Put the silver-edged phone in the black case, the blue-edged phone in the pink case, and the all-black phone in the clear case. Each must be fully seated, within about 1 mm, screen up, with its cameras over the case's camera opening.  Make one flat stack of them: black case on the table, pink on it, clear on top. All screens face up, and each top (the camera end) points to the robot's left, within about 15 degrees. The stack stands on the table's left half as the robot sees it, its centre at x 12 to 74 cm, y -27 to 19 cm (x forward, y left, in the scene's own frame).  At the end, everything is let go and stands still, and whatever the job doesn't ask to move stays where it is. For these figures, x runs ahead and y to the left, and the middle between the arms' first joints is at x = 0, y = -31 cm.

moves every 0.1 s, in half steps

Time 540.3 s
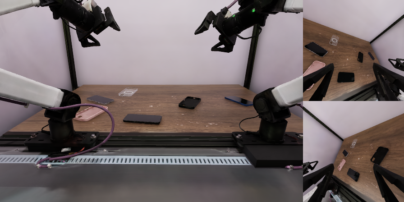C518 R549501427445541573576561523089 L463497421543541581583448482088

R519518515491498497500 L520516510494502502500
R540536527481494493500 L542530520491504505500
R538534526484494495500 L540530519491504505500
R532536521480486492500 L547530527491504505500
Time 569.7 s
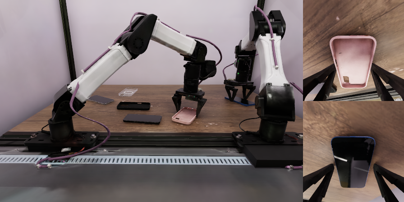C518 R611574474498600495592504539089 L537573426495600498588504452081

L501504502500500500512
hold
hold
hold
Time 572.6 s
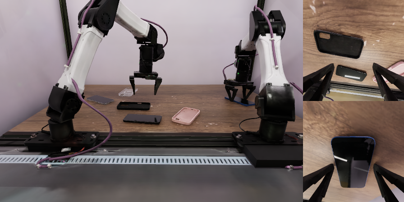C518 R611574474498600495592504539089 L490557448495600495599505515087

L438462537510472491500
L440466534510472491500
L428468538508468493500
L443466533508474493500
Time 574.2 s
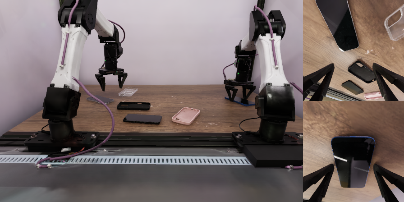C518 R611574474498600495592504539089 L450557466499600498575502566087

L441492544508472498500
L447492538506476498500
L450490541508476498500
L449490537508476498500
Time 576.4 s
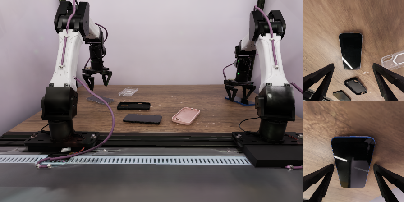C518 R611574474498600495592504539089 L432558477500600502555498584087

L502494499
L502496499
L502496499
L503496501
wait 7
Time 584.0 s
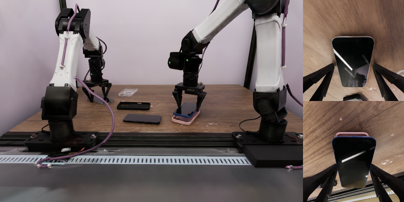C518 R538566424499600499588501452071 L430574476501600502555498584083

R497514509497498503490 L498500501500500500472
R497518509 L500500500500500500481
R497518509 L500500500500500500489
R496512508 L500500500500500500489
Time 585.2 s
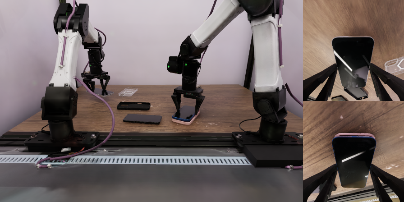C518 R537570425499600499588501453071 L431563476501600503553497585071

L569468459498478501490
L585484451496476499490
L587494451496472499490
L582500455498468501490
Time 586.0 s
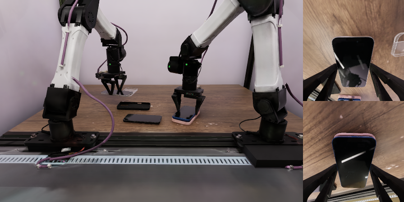C518 R537570424498600498588501453071 L457560462501600499535501594071

L583500463503464501490
L581502463503464501490
L574504463503466501490
L565504466503468501490
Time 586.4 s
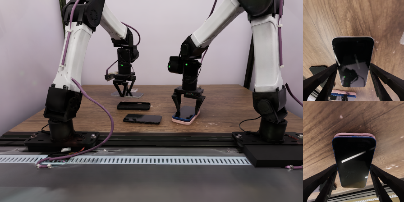C518 R537570424498600498588501453071 L471561456500600499523501597071

L554504472503470501490
L544504480503474501490
L534504483503478501490
L522512489503484501490
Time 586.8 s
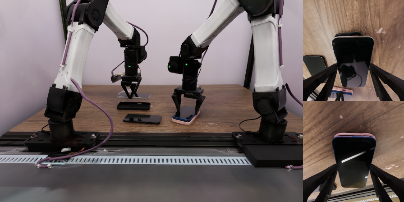C518 R537570424498600498588501453071 L478561452500600500513500599071

L512516492501488502490
L507520496501492502490
L506520498501494502490
L507526496
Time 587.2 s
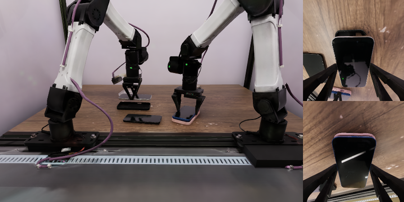C518 R537570424498600498588501453071 L479563452501600500509500600071

L506528494
L506528494
L504524494
L503520497
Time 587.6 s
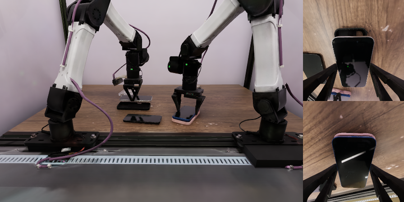C518 R537570424498600498588501453071 L480564452501600501508499600071

L501518496
L501518496
L500518494
L500518494
L500518494
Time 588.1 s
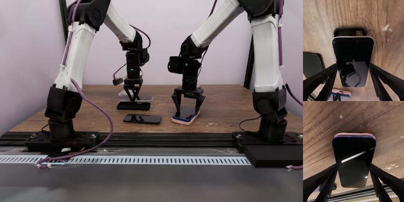C518 R537570424498600498588501453071 L480564451501600501508499600071

L499516496
L497514497
L497512499
L497506499
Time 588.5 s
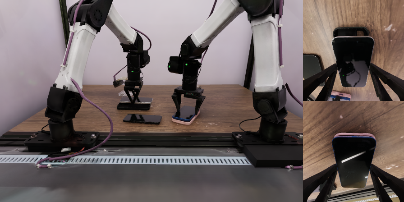C518 R537570424498600498588501453071 L480566451500600500508500600071

hold
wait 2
R501500502 L491504499500498500490
R501498504 L484508497
L480508496
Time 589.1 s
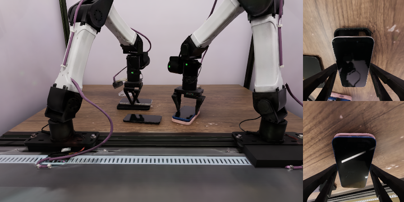C518 R537570425498600498588501453071 L479568450499600499508501600071

R501498504 L481504500
L485498507
L489498510506498498490
L493500511506500498490
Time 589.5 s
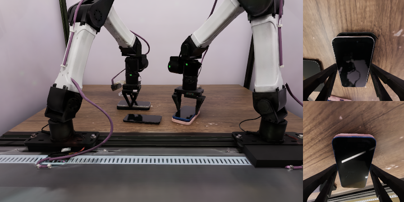C518 R537570425498600498588501453071 L478570449498600498507502600071

L496502508506500498490
L496498508
L494498506
L494498506
L494498506
L496498506
L494498506
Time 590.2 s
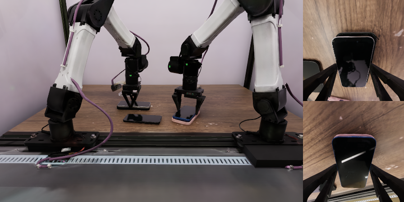C518 R538570425498600498588501453071 L478571449499600499507502600071

L496498506
L496496506
L496496506
L496496506
L496496506
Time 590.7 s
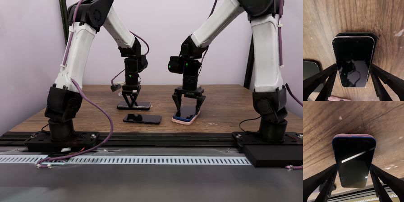C518 R538570425498600498588501453071 L478571449500600499507501600071

L496496506
L496496506
L496496506
L495496504
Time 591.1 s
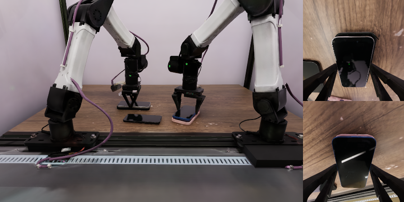C518 R537570425498600498588501453071 L478571449500600499508501600071

R500502500500502500514 L494496508
R500502500500502500514 L493494511
R500502500500502500512 L494496508
L498496507
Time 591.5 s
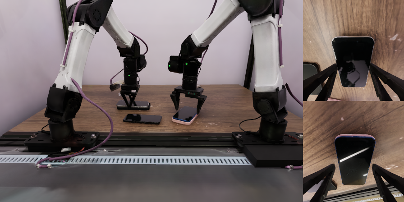C518 R537570425498600498588501453084 L476571451498600501506500600071

L506496500
L517496494496504495490
R502490499 L518496492496504495490
R502476499 L518496492496504495490
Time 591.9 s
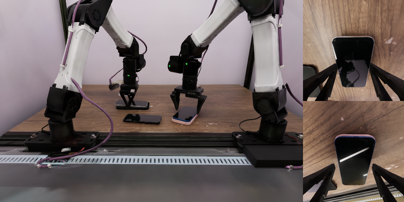C518 R537569425498600498588501453084 L474571452497600502506498600071

R502476499 L517496493496502495490
R502470499 L515496493496502495490
R503468497 L513496494
R501464497 L511496496
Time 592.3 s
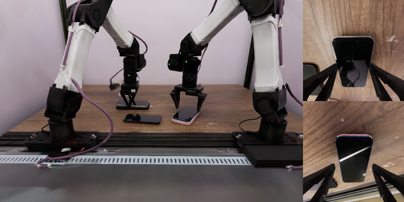C518 R537567425499600497588500453084 L475570452498600501506499600071

R499466498 L506498498
R498474494504500501460
R496482487504502501460
R494486481504502501462
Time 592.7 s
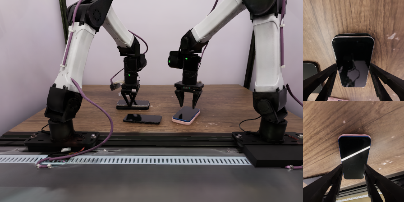C518 R537565425498600498588501452043 L476570451499600501507499600071

R493490479504502501487
R493492479502500499492
R498496482
R503500482
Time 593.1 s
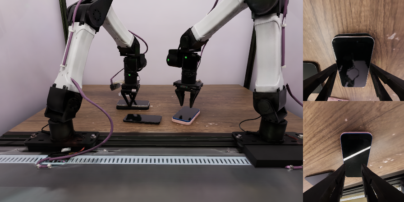C518 R536564425498600500588502452033 L476570451499600501507499600071

R503500484
R503500484
R503500484
R505500488
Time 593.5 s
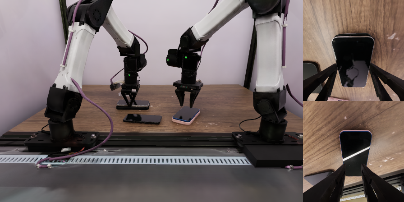C518 R536563423498600500588502452033 L476570451499600501507499600071

R504500492
R503502497
hold
hold
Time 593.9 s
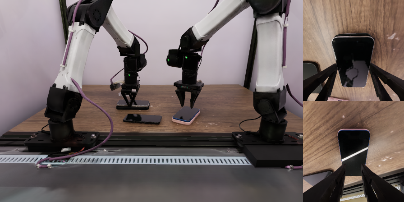C518 R536563423498600499588501452033 L476570451499600501507499600071

hold
hold
L499502503500496500490
L499502503500494500490
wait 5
L499502503
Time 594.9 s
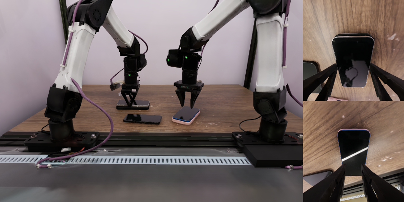C518 R536563423498600499588501452033 L476570451499600501505499600071

hold
hold
hold
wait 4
L499500503500498500514
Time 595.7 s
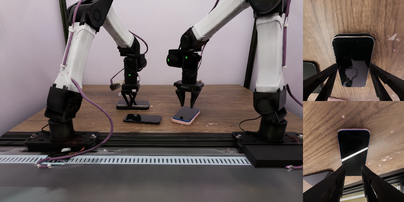C518 R536563423498600499588501452033 L476570451499600501505499600072

L499500503500498500513
L501500502500500500511
L499504496
L498504494
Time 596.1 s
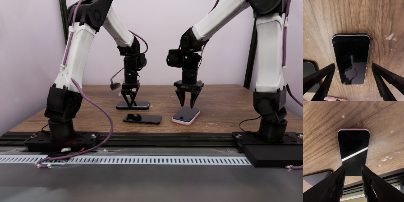C518 R536563423498600499588501452033 L476570452499600502504498600083

L498504494
L498492494
L498478494
L498466494
L499454496
L504462494500502500460
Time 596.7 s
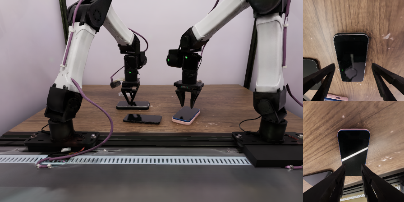C518 R536563423498600499588501452033 L477568453499600501504499600083

L508472493500504500460
L514480491499506498462
L515480495499506498487
L513482496501506497492
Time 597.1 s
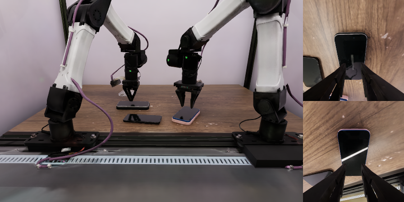C518 R536563423498600499588501452033 L477566453499600500504500600033

L513484494
L510488491
L508490491
L508490491
L508490491
L508490491
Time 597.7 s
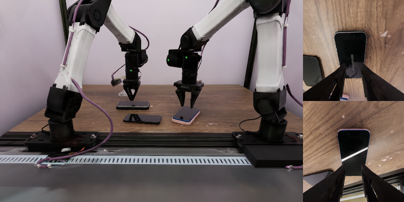C518 R536563423498600499588501452033 L478565453499600501505500600033

L504490494
L501490497
L500490500
L501490502
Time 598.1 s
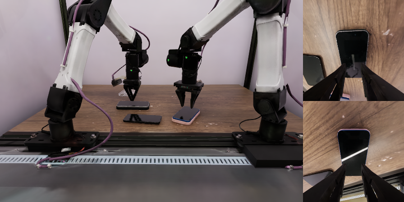C518 R536563423498600499588501452033 L478565452499600500506500600033

L501492502
L501494502
hold
hold
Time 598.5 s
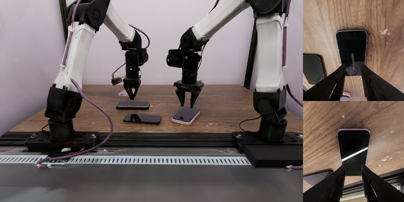C518 R536563423498600499588501452033 L478564452499600501507499600033

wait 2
L502520499
L504538499
L503548497
L503554495498502501500
L499566492
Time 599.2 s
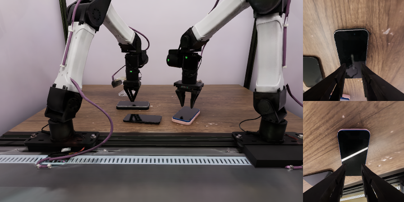C518 R536563423498600499588501452033 L478567452500600502507498600033

L499576490
L496592487
L495600485495500504500
L496586487495500504500
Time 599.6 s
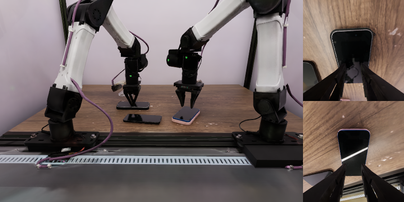C518 R536563423498600499588501452033 L478571451501600504507496600033

L496582487493500504500
L495574485491500505500
L496574487491500505500
L496550489491500505500
L498526492491500505500
L503490495491500505515
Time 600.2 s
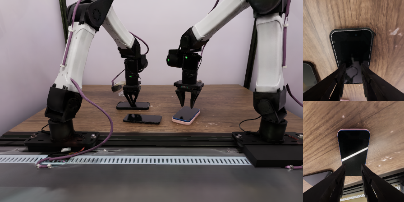C518 R536563423498600499588501452033 L478571451501600504507496600035

L508456498491500505515
L512442498493500504540
L515440493493500504540
L505468484491500505531
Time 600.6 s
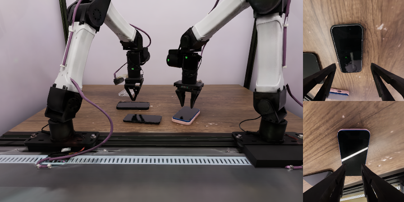C518 R536563423498600499588501452033 L481563453501600504508496600082

L498484482491498505509
L496496487495496504500
L498500492
hold
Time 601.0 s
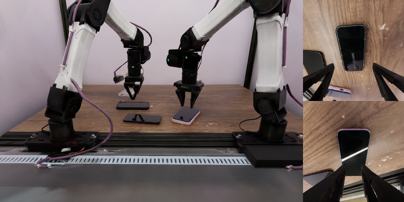C518 R536563423498600499588501452033 L481562452500600501509499600087

hold
hold
hold
hold
